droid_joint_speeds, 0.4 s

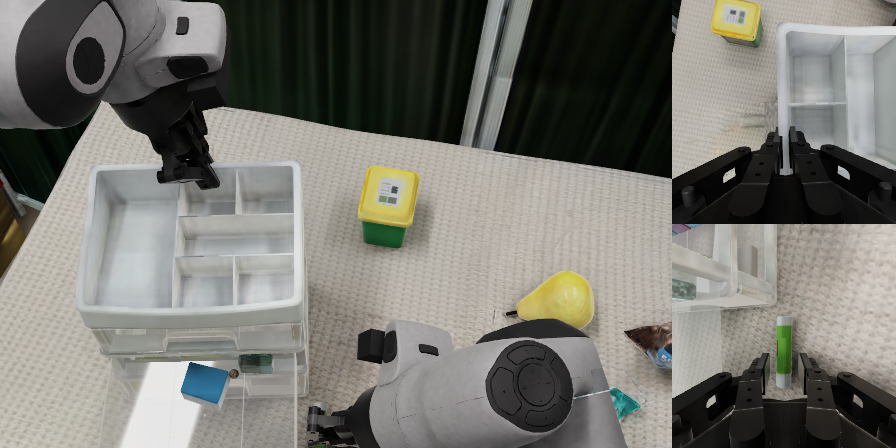R joints -41 47 58 -148 -116 170 63, 289 68 34, 7 50 -87, 22 -85 -47, 27. L joints -53 -22 57 -141 5 132 29, 466 244 237, 7 -24 -97, -97 -25 -1, 5. Camera 10 -2 869, 55 13 -82, 22 -97 0

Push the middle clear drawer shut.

[-0.46, -0.90, 0.76, -0.63, 1.79, 0.20, -1.15, 0.68, 0.00, 0.00, 0.00, 0.00, 0.00, 0.00, 0.00, 1.00]
